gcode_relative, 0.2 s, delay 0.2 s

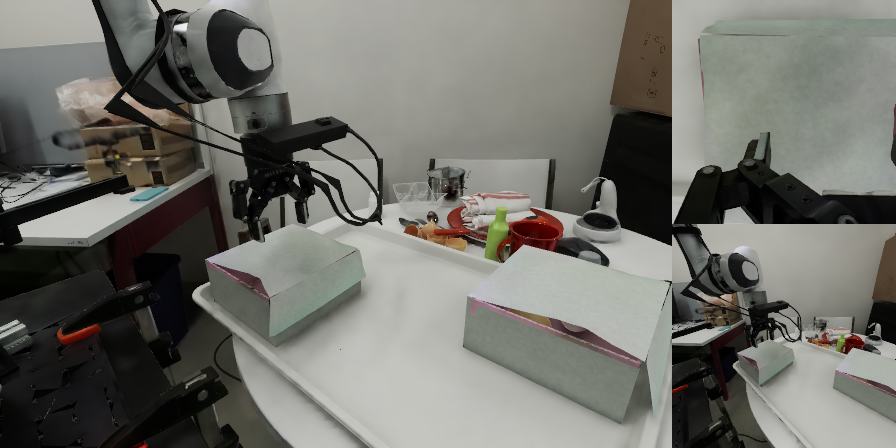R 429 105 146, 2 -6 -100, -100 -8 -1, 82. Camera 142 -382 390, 59 71 -39, 75 -66 -6

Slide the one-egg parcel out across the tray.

G91 G1 X-5.4 Y26.9 Z-4.8 A0.6 B0.2 C0.2 S82.7
